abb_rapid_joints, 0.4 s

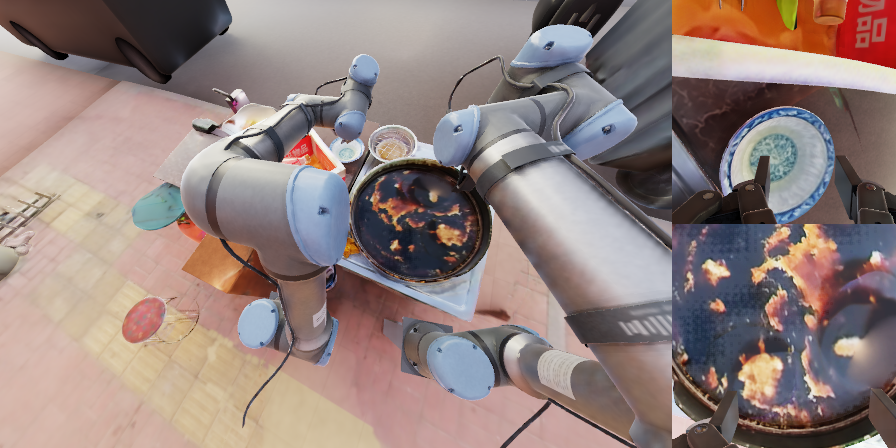R joints -72 -85 -102 -83 90 -72, 475 -239 285, 0 0 -100, 100 -2 0, 87. L joints -95 -117 -83 -56 110 -141, 714 150 200, 25 33 -91, 62 67 41, 46. Camera 82 2 767, 38 15 -91, 17 -98 -9
T_ROB_R: MoveAbsJ [-72.2,-85.3,-101.8,-83.1,90.2,-72.1], vmax, fine, tool0;
T_ROB_R: g_MoveTo 87.2;
T_ROB_L: MoveAbsJ [-94.6,-117.3,-83.2,-56.3,110.1,-141.2], vmax, fine, tool0;
T_ROB_L: g_MoveTo 46.1;

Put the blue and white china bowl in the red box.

T_ROB_R: g_MoveTo 87.0;
T_ROB_L: MoveAbsJ [-101.9,-127.6,-81.0,-48.3,114.3,-150.8], vmax, fine, tool0;
